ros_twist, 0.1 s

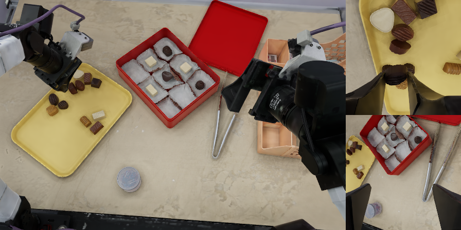R 282 -177 263, 76 34 -56, 8 -90 -43, 87. L 377 289 69, 24 -12 -96, -58 -81 -4, 32. Camera -3 -43 808, 38 2 -92, 7 -100 1

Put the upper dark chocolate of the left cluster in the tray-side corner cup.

right_twist: {linear: {x: 0.000, y: 0.000, z: 0.000}, angular: {x: 0.00, y: 0.00, z: 0.00}}
right_gripper: {position: 0.087}
left_twist: {linear: {x: 0.061, y: -0.122, z: 0.057}, angular: {x: 0.06, y: -0.10, z: -0.06}}
left_gripper: {position: 0.003}
